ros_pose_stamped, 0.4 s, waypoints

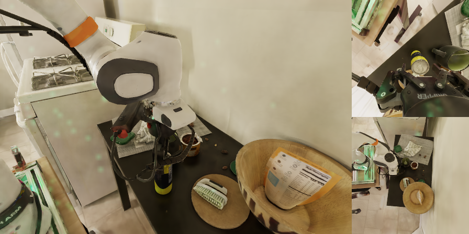R 361 -146 133, -3 -1 -100, 76 65 -3, 88. Camera 131 -425 522, 60 60 -54, 72 -70 2
pose: {position: {x: 0.3605, y: -0.1457, z: 0.1334}, orientation: {x: -0.418, y: -0.909, z: 0.011, w: 0.009}}
gripper: {position: 0.0878}

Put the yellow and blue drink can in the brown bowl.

pose: {position: {x: 0.3593, y: -0.1423, z: 0.1306}, orientation: {x: -0.421, y: -0.907, z: 0.002, w: 0.001}}
